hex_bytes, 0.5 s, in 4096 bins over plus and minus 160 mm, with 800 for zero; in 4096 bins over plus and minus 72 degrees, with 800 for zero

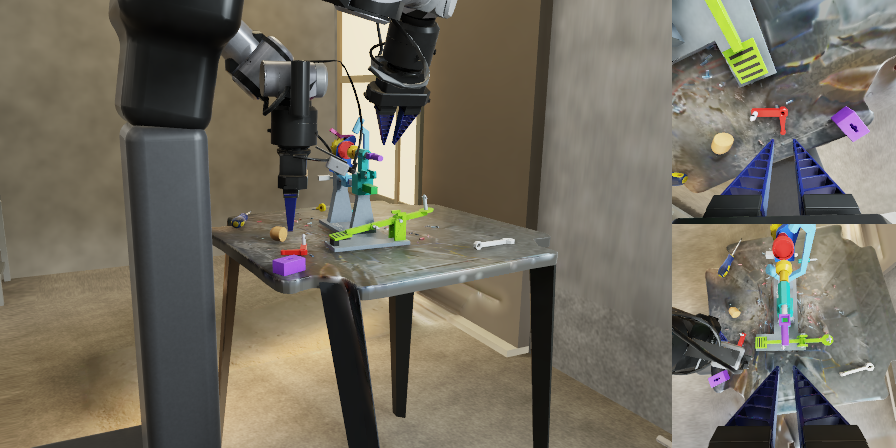R 103 99 1198, -19 87 45, 93 2 35, 20. L -88 264 1173, 1 100 0, 3 0 -100, 28. Camera 325, 0 22 98, 100 0 0

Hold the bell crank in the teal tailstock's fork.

800800800800800800D1280D7E797980080E80CB97
